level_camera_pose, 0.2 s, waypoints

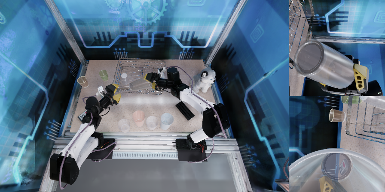R 17 709 517, -88 31 37, 36 93 8, 81. L -165 707 445, 63 4 78, 1 -100 4, 93. Camera 957, 0 87 50, 100 0 0
R504677379412531537536593508081 L459677361563504578501400504093

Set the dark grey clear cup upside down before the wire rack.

R510664379408501539504600507071 L470664365569496572498400496093
